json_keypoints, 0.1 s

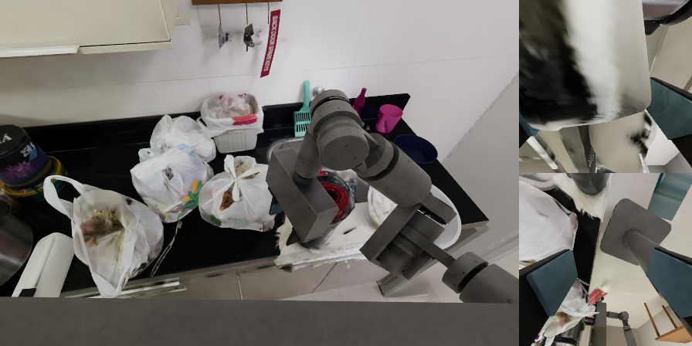R 325 -59 481, -6 12 -99, -91 -42 0, 69. L 222 550 257, 99 10 1, 0 -1 100, 82. Base. Camera 70 -1 954, 64 -1 -77, 1 -100 1
{"right": {"points": [331.6, -74.1, 600.0, 365.3, -40.4, 481.1, 284.3, -78.4, 481.0]}, "left": {"points": [102.4, 537.7, 256.2, 221.6, 549.7, 307.9, 222.0, 550.7, 205.9]}, "base": [0.0, 0.0, 0.000]}

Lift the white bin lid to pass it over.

{"right": {"points": [331.5, -73.9, 600.1, 364.6, -40.6, 481.2, 284.7, -78.0, 481.2]}, "left": {"points": [102.3, 537.9, 255.9, 221.5, 550.3, 303.5, 221.8, 550.9, 209.4]}}
